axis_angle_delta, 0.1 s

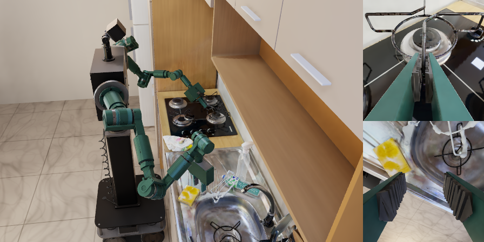R 350 -573 179, 7 3 -100, 51 -86 1, 45. L 553 292 76, 57 -51 -65, -65 -76 2, 5. Camera 124 -1615 1273, 11 82 -56, 99 -13 0

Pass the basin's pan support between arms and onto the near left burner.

right position: -1.1 -5.8 -2.7; rotation: -0.11 0.26 -0.96 4.2; gripper: 4.5
left position: 0.1 0.0 0.2; rotation: 0.18 -0.64 -0.75 0.1; gripper: 0.0
